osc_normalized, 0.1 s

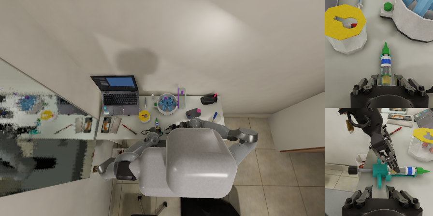R 278 37 42, -11 75 -65, 99 14 0, 32. L 316 119 37, 51 -2 -86, 14 -98 11, 38. Camera 29 41 1296, 36 2 -93, 2 -100 -2

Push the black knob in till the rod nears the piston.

[0.000, 0.000, 0.000, 0.000, 0.000, 0.000, 0.30, -0.041, 0.009, 0.073, -0.056, 0.025, -0.045, 0.14]
